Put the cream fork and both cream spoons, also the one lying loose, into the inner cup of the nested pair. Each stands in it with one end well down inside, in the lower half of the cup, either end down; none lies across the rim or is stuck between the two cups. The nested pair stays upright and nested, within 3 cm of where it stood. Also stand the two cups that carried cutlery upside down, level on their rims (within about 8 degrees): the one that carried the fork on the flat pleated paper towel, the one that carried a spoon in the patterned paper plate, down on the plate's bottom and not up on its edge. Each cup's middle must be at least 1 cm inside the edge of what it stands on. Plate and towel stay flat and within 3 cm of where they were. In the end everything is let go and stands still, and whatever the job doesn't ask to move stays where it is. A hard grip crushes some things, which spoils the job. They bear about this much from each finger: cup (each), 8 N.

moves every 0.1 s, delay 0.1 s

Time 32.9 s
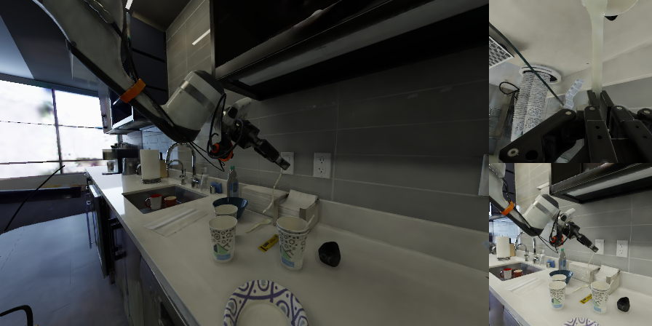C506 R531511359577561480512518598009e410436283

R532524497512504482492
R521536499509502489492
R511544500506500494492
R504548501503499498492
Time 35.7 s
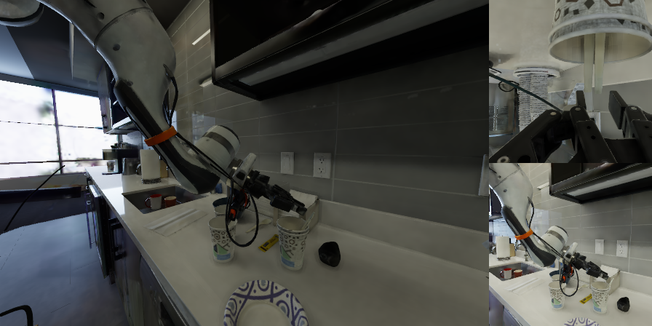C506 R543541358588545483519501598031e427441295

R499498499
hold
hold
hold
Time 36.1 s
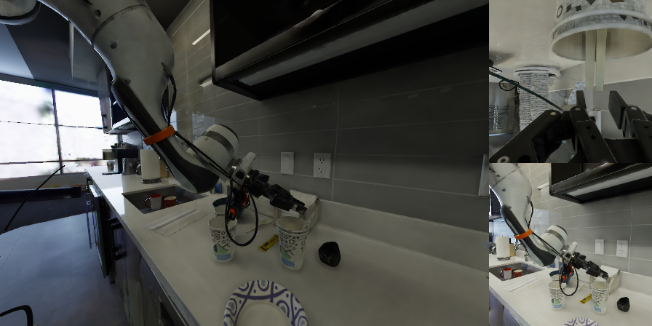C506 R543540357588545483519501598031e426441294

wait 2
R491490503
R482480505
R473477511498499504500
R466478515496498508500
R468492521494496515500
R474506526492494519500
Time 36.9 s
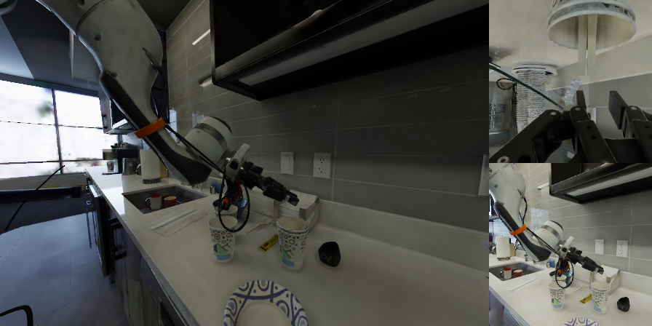C506 R537535361587547484517503599031e422439292

R480518530491492523500
R486524535492490524500
R490526539492489525500
R492528543493488525500
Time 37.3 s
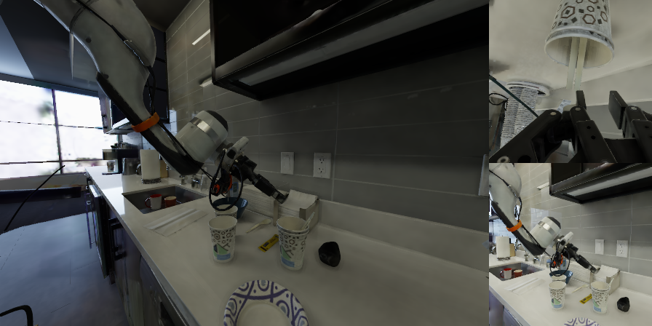C506 R529537366577561484508515598031e420439292

R492530545494487525500
R492530547495486525500
R492529547496486525500
R493528548496485525500
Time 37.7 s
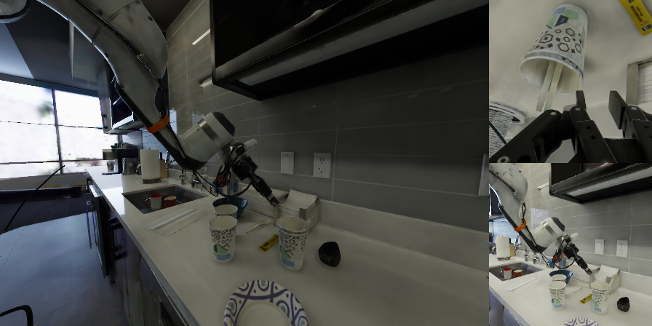C506 R525544375563576486492524597031e425441296

R493528548497485525500
R494528546498485524500
R494529544498485524500
R494529542498485524500
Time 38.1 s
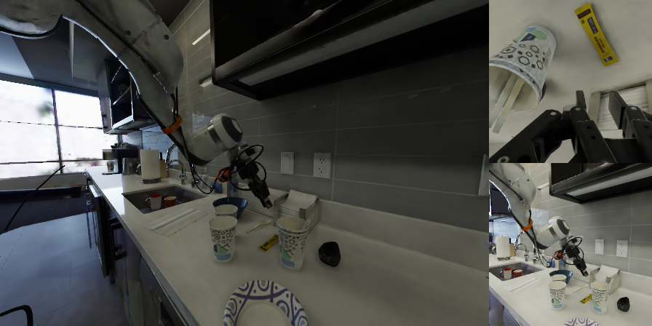C506 R521550386546588491472524593031e431444301

R493529541499484525500
R493529541500484525500
R494528539501485523500
R495526537502487521500
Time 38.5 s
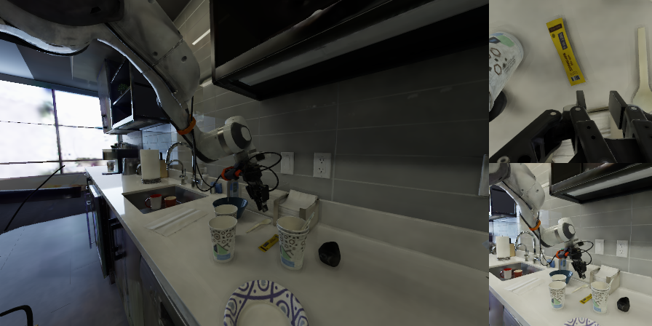C506 R518556393530595493455520587031e437448305

R495523533502489519500
R497516526502493514500
R498513523502494512500
R497510520503495511500
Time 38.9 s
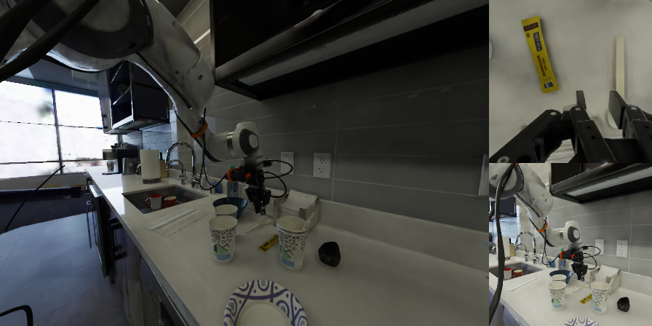C506 R516563401516599495442513580031e445455310

R496509519503495511500
R496509517503496511500
R497509516503496511500
R497509516503496511500
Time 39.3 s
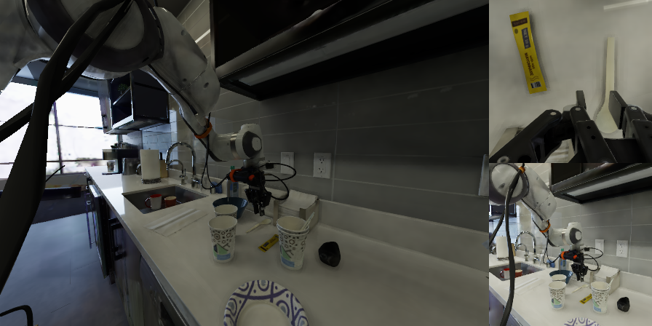C506 R515565404510599496437509577031e448457311

R497509517503496510500
R498507515503497509500
R498505513503499507500
R498504510503500506500
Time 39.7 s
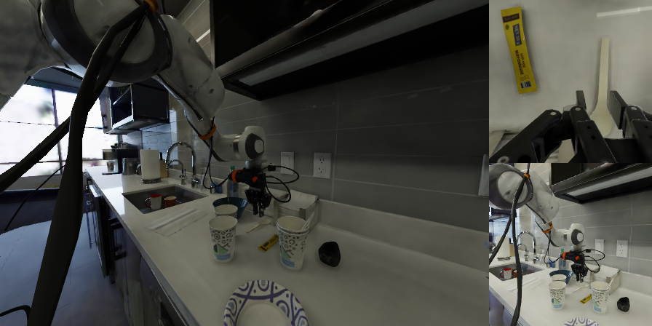C506 R515567406505600497434506575031e450460312

R498502509502500506500
R498502508502500506500
R499501508502501505500
R500502507502501504500
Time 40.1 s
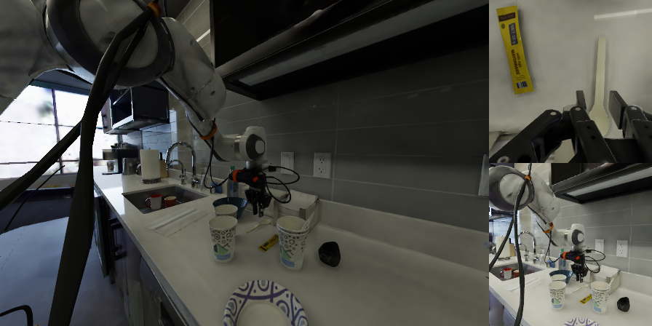C506 R514567407503600498433504574031e451461313

R500502505502501503500
R500502503
hold
hold
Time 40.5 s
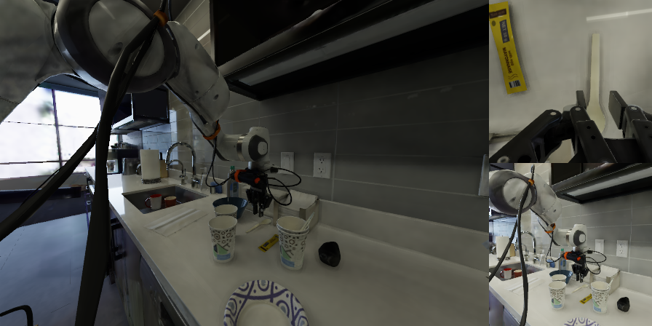C506 R515568408500600499434500575031e453462313

hold
R499499499
R499499498
R499499498
R499499498
R499499498
R499499498
R492510495
R485520492
R483529491499499499500
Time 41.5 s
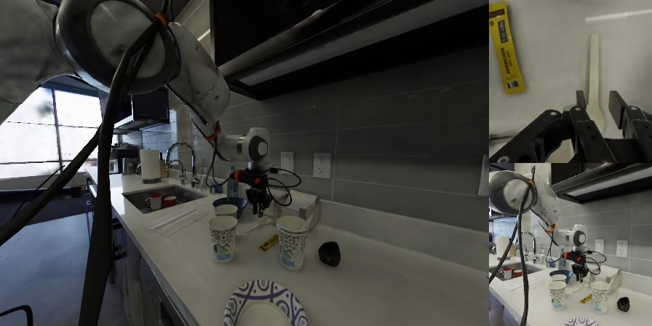C506 R514569408499600499434500575031e453463313

R484533493
R491528496
R497523498501501497500
R503518500502501496500
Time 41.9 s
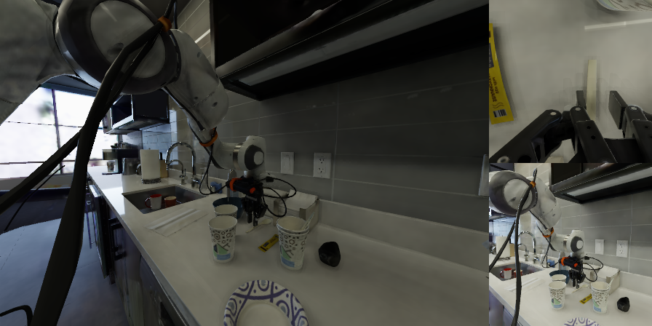C506 R508577406496600498432499574031e453463313

R505515502502502496500
R505512503501501496500
R505509503501501496500
R505507504501501496500
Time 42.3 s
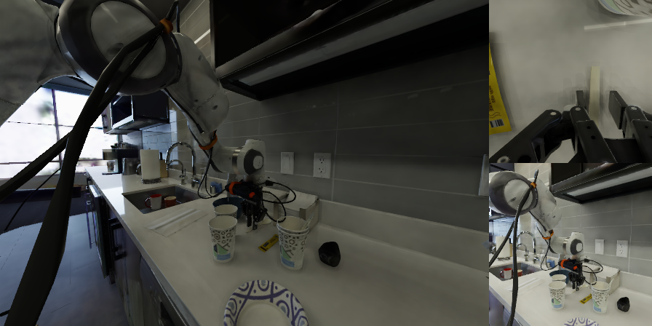C506 R508580405496600498432499574031e453463313

R505506504501501496500
R505506504501501496475
R505506504501501496475
R505505503501501496478
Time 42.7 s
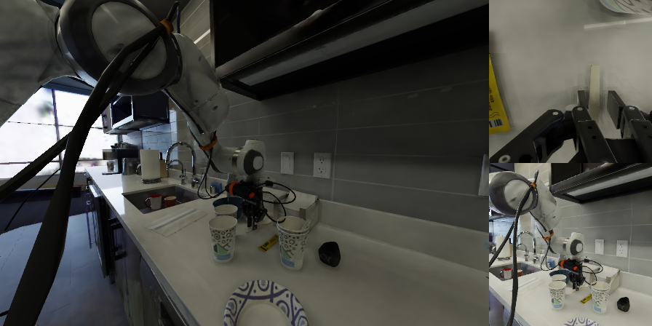C506 R508580405497600499433499574023e453463313

R503504502500501497488
R502502500
R502502499
R501502499
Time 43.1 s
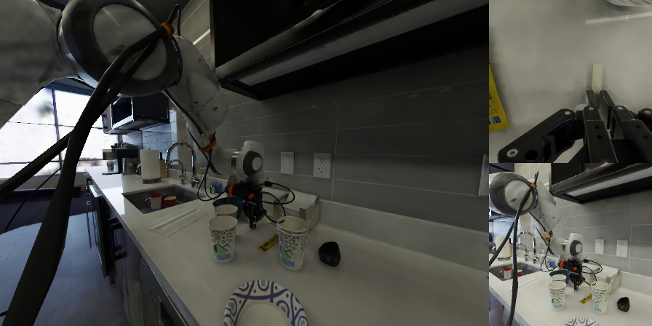C506 R509581406500600499433500574010e453463314

R501502499
R500502498
R500502498
R500502498
R500488498499499500490
R500473498
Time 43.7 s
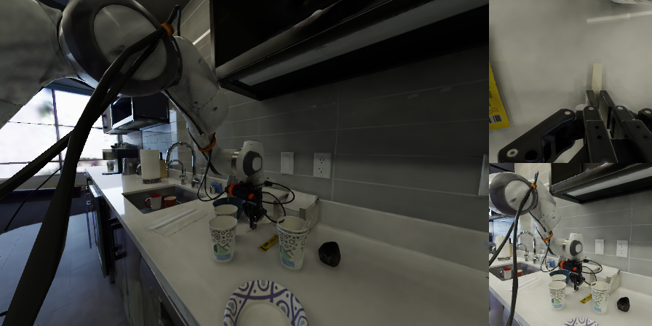C506 R509581406500600499433501575010e453463314

R500459498496494497491
R500446498494490495491
R498440497490484492491
R497438497487480491491
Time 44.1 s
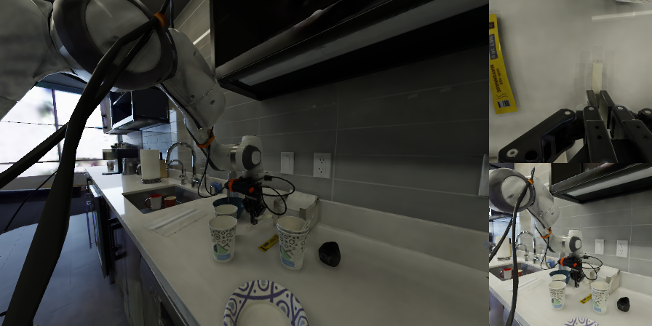C506 R510574406505600498430505572010e450461313

R497440496485478491491
R498442495484478492491
R500444495483478492491
R501444494482479493491
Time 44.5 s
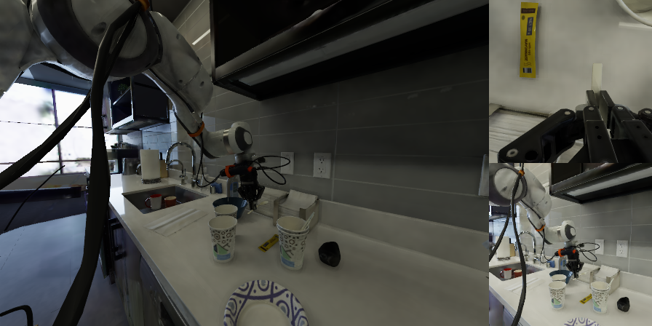C506 R510560407517598487419522555010e444457314

R501445494481479494491
R501445495480479494491
R502446494480479495491
R502448492479480496491
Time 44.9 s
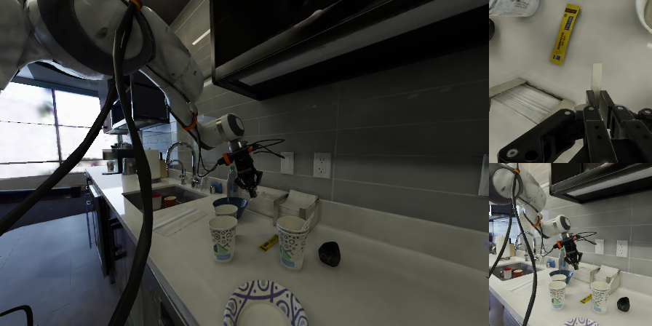C506 R510546406531592476413537533010e440455316

R504452488479481497491
R505455486478481497491
R507459482478482498491
R508462479477483498491
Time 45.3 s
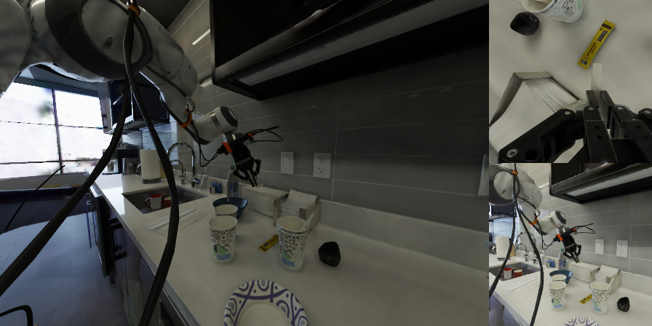C506 R512535404543584466412548508010e437455318

R509465475476484499491
R510468472476484499491
R510472470476485500491
R509477469477487500491
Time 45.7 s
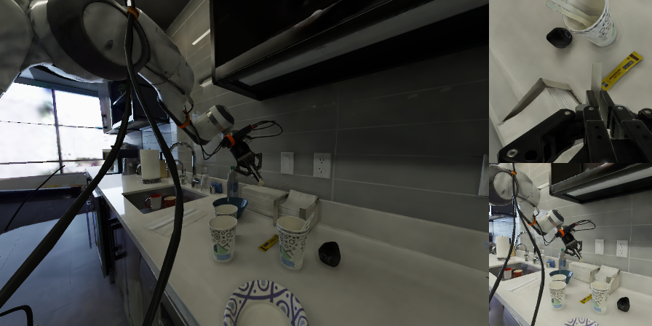C506 R516528399553573457416551483010e435455319

R506481470480490501491
R503484472483492501491
R501485475486494501491
R500486477488495502491
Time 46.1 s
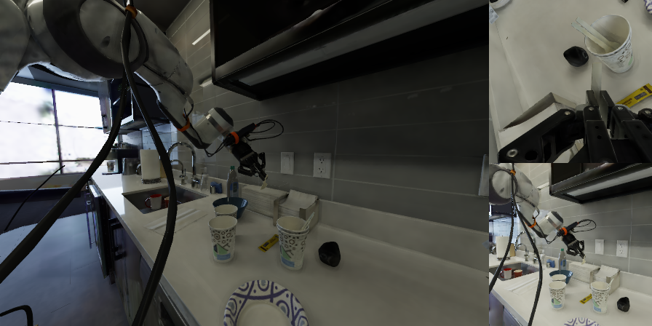C506 R520526394559564452420549466010e435455319

R499486478489496502491
R498486480490497502491
R498486481491497501491
R498486481491497501491
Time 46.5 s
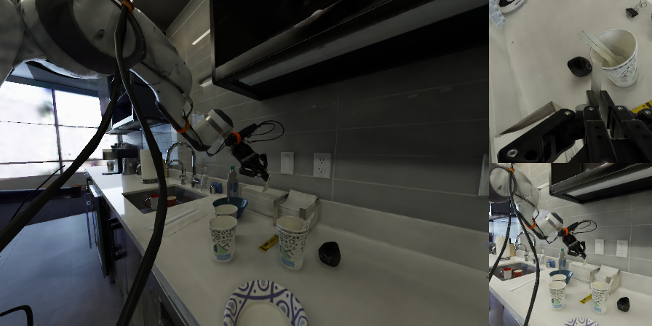C506 R522526390562560450422546459010e434454318

R498487483492498502491
R496487486494499502491
R495487488495500502491
R495487490496500502491
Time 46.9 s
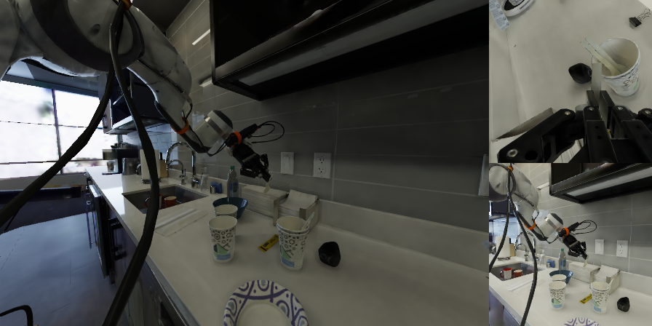C506 R523526388563558448423545455010e434453317

R495487491496500502491
R495488491496500502491
R495489493497500502491
R495493495
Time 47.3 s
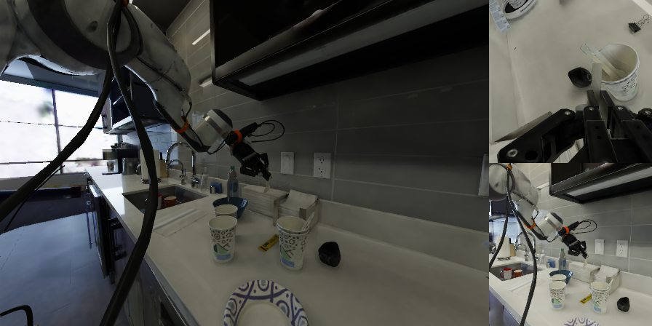C506 R523524386563557447423543454010e433453317

R496498498
R496501500
R497503501
R498504501
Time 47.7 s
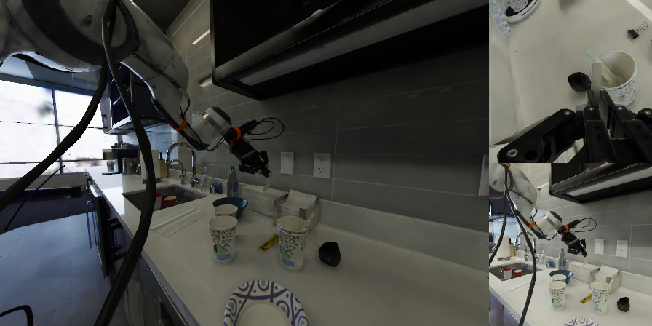C506 R522522385563556446423542452010e433452316

R499503501
R500503500
R500502500
hold
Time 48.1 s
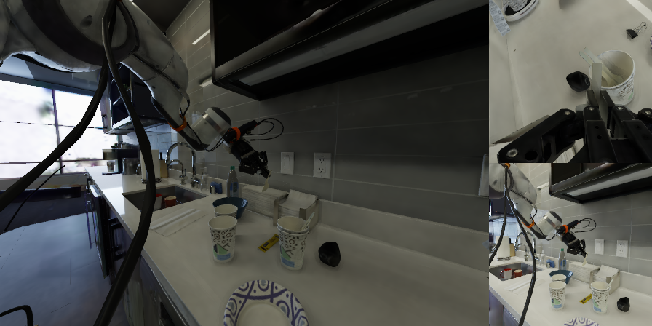C506 R522522385563556446422542452010e433452316

hold
hold
hold
hold
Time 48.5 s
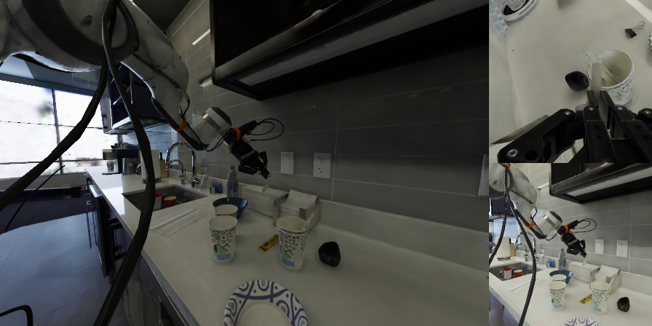C506 R521523385562557446422541453010e433452316

R501500502
R500500502
R500500502
R501500502
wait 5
R500502501
R507502489493497499491
R513501477486494499491
R520500466479491499491
R524498458474489498491
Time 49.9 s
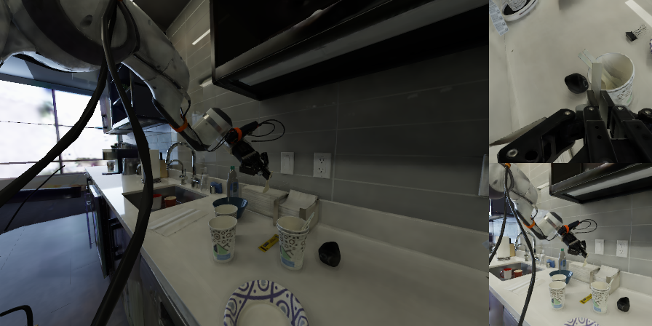C506 R523523383563555445423538449010e433452316

R524496455472489498491
R522494454471489498491
R520492454471490498491
R519490454470490498491
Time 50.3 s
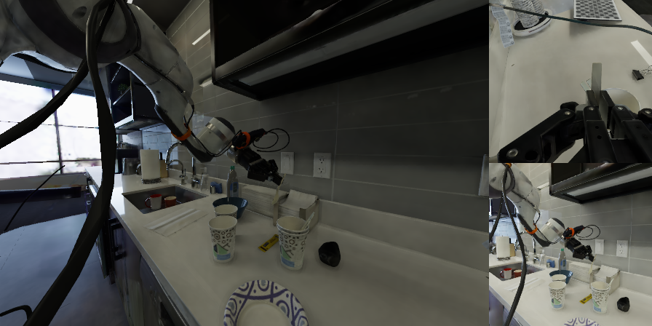C506 R531525372568541439428524435010e435452315

R518491454471491498491
R518493455471492499491
R511507467478493499491
R505520478485495499491
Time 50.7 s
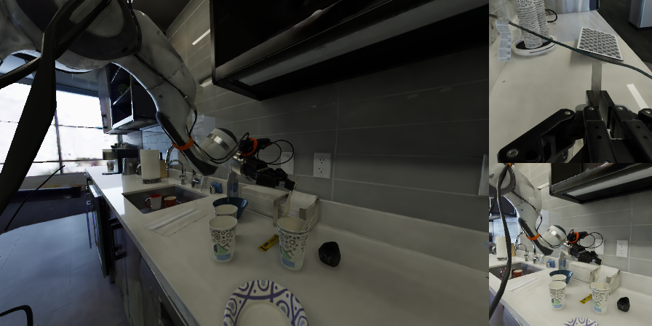C506 R537526362572526435432508427010e435452314

R500531488491496499491
R500533496494496498491
R502528500496497497491
R503523501498497496491
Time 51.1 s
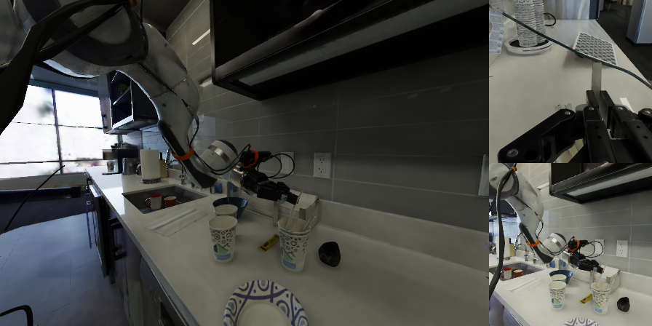C506 R537535356573520434433498426010e438454316

R503517502499497496491
R503513503499497496491
R504509504499497496491
R504506504499496496491
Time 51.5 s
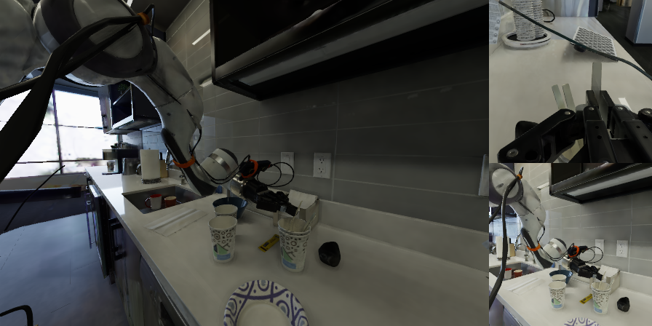C506 R537543356572519434433498426010e440457318

R505505504499496496491
R505505504499496496491
R505506504499497496491
R505507504499497496491
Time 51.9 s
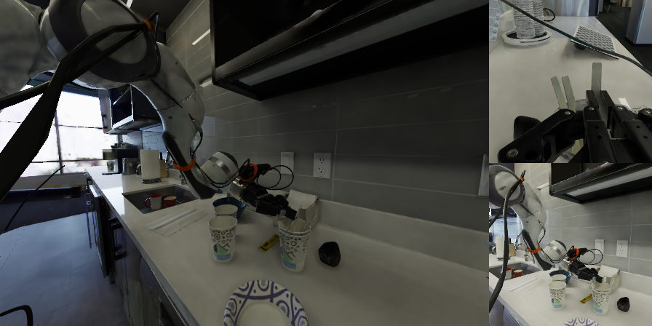C506 R537545356573519434433498426010e441458319

R505504505500497496521
R505501505500496496521
R506498506500496496520
R506496505499496496511
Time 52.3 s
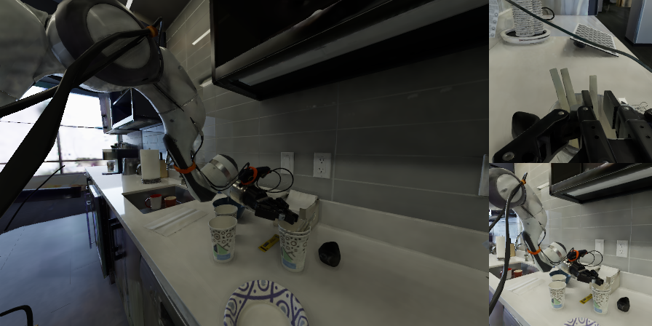C506 R536547355572519434433498426023e441459320

R506496505499496497500
R505497505499497497500
R504498504500497497500
R502500503
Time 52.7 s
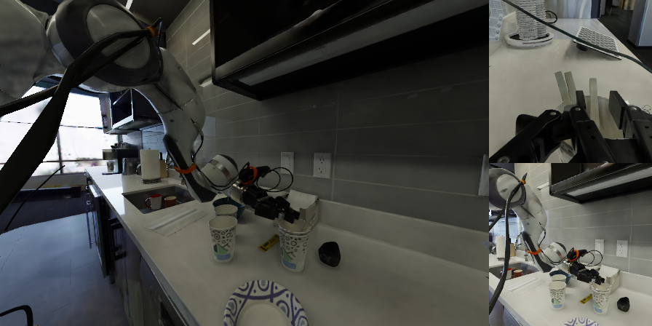C506 R537547356574517435434499425031e441459320

hold
hold
hold
hold
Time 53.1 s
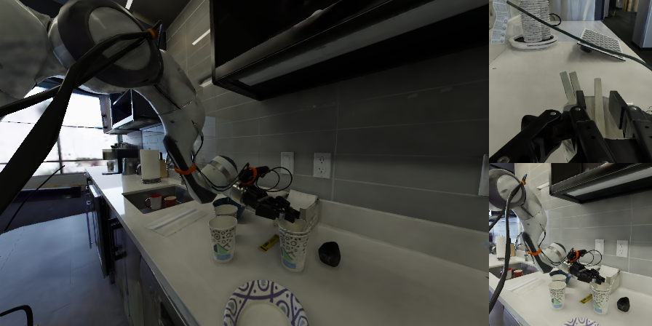C506 R538547357575516436435500424031e441459321

hold
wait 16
R492492507
R483484515
R472479520500499502500
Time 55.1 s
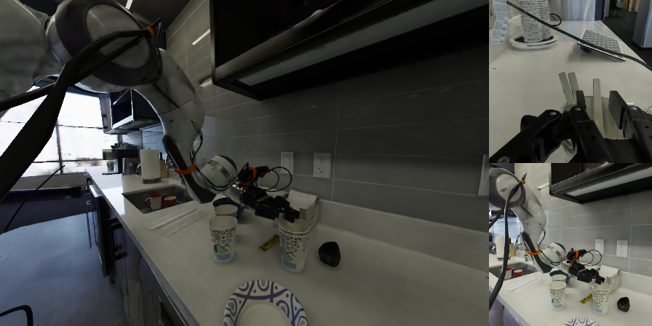C506 R537546358576516437436500423031e440459321

R462476520500498503500
R453480511500497505500
R448485502500495506500
R445489496499494507500
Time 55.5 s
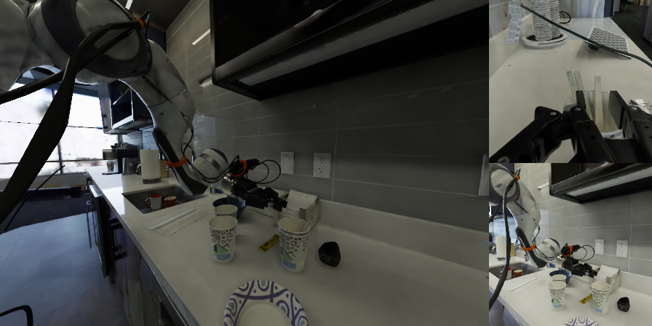C506 R529541365579519442440502420031e435455319

R445493493500492508500
R446496494501491508540
R447496494501490508540
R447496494501490507540
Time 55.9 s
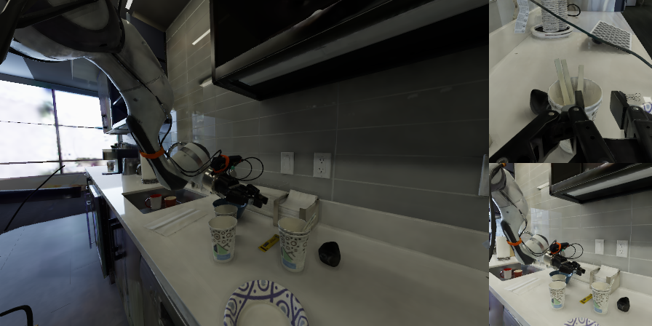C506 R516539365583523448447500415033e428448313

R447497494501490506540
R447497495501490506538
R448498495502490505529
R449500496502489505521
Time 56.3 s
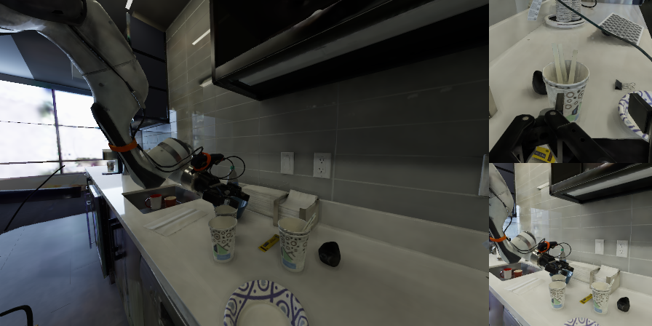C506 R500539365587528460459498409072e418442304

R449503496502488504512
R452510496502487503500
R454516496502486502500
R461524497502485501500
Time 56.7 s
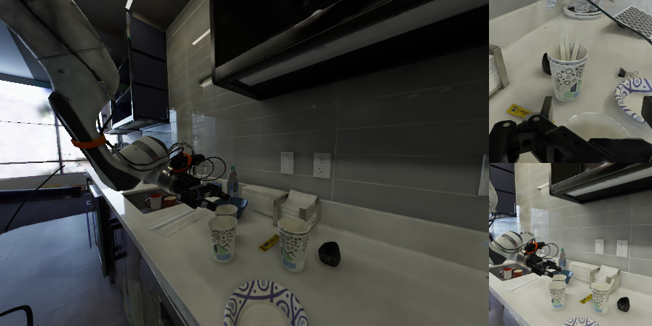C506 R486541365591531473473498404089e410439297

R468529499501485500500
R478534501501484499500
R484538503501485498500
R491539504501487497500
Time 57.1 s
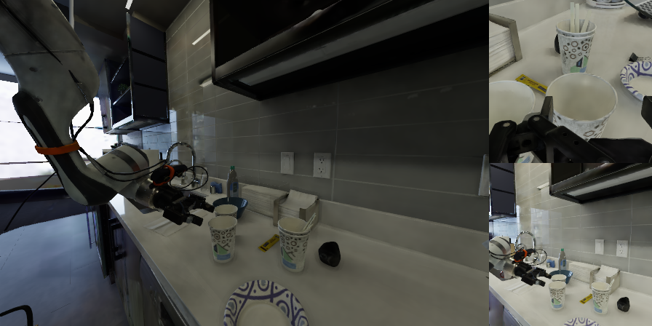C506 R476551363594532489488498401089e407438294

R494537506501489497500
R497534509501491498500
R498524510501494499500
R499519511501496499500
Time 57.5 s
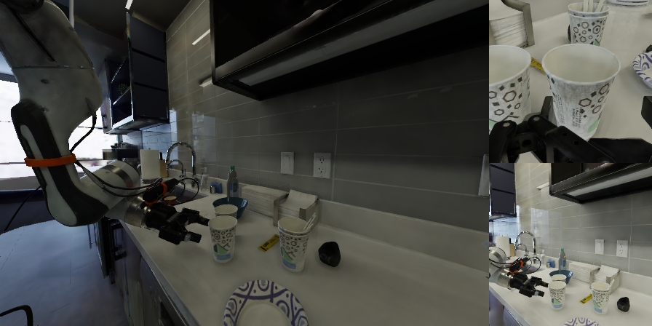C506 R474561362595530500500499400089e409439299

R501515510501497498500
R502514510501497498500
R503512508501498497500
R504511507501498497500
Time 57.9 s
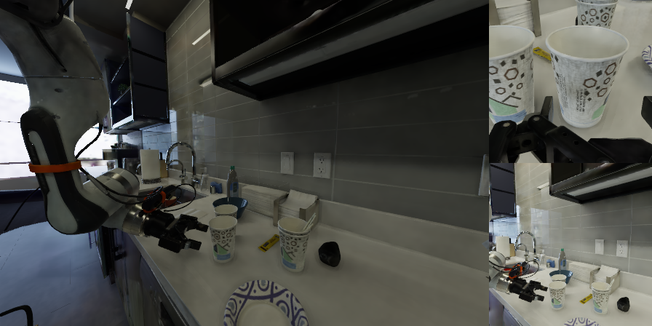C506 R473566363595530505505499400089e412440303

R504509507501498497500
R505508507500498496500
R505507507500499496500
R505504507501500496500
